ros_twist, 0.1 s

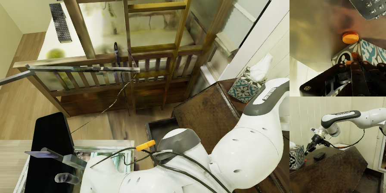R 723 410 313, 7 63 -77, -99 11 0, 0. Camera 154 9 950, 0 56 -83, 100 0 0

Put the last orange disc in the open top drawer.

twist: {linear: {x: 0.000, y: 0.000, z: 0.000}, angular: {x: 0.00, y: 0.00, z: 0.00}}
gripper: {position: 0.000}
